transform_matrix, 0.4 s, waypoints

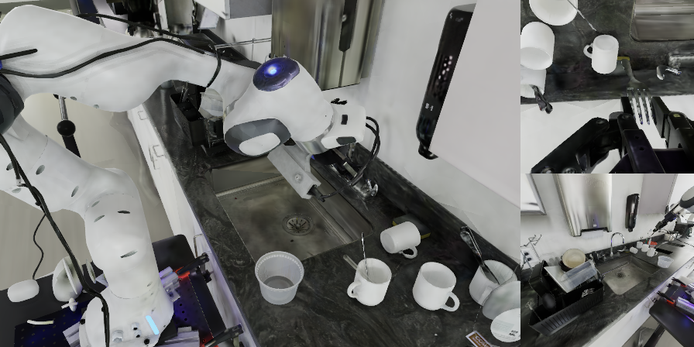R 481 -120 308, 60 6 -79, -1 100 7, 21. Camera 22 -614 780, 36 73 -59, 90 -44 0
matrix: -0.797 -0.014 0.604 0.481 0.029 0.998 0.062 -0.120 -0.603 0.067 -0.795 0.308; gripper: 0.021

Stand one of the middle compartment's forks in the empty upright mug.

matrix: -0.759 0.180 0.625 0.545 0.176 0.982 -0.068 -0.287 -0.626 0.059 -0.777 0.249; gripper: 0.000
